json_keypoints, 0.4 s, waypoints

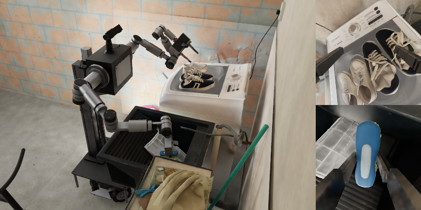R 524 -310 43, 3 23 -97, 35 -92 -20, 32. L 473 378 367, 79 1 -62, -28 -88 -37, 92. Camera 870 -1474 1223, -28 78 -56, 94 34 0
{"right": {"points": [520.3, -337.7, 160.0, 515.3, -286.4, 48.5, 533.4, -334.2, 38.0]}, "left": {"points": [378.3, 376.4, 441.5, 456.9, 328.4, 346.3, 488.3, 427.4, 388.2]}}

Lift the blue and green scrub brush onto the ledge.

{"right": {"points": [560.4, -322.0, 161.0, 571.8, -280.4, 47.6, 580.6, -313.7, 41.7]}, "left": {"points": [378.1, 376.5, 441.2, 456.8, 328.5, 346.2, 488.3, 427.4, 388.2]}}
